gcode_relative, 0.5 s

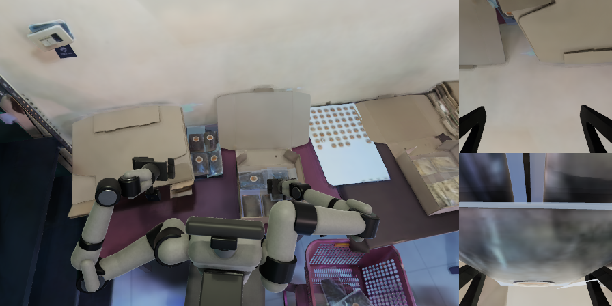R 396 -226 43, 53 8 -84, -12 99 1, 89. L 281 252 415, 79 -3 -61, 0 100 -4, 89. Camera -181 -17 1263, 51 3 -86, 7 -100 1

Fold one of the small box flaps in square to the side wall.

T1 G91 G1 X2.3 Y-4.0 Z19.7 A0.0 B0.0 C0.0 S90.0
T2 G91 G1 X0.0 Y0.0 Z0.0 A0.0 B0.0 C0.0 S89.7
